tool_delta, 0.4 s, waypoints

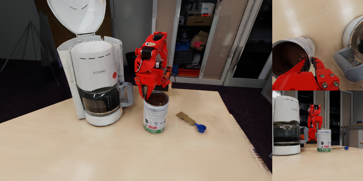R 16 325 434, -4 99 -14, -88 3 48, 3. Camera 453, -1 57 82, 100 2 0

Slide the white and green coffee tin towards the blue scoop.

R502496500500501498497
